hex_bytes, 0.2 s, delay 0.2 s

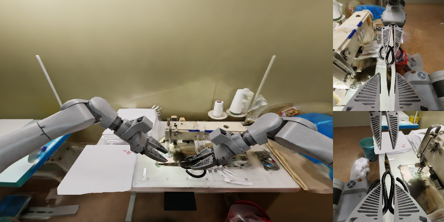R 122 526 387, -70 71 9, 13 0 99, 29. L -13 484 400, 71 71 -1, -2 0 -100, 38. Base. Camera 663, 0 53 85, 100 1 0

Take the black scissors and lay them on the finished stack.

800800800800800800FF97F6804808800800800AB9800800800
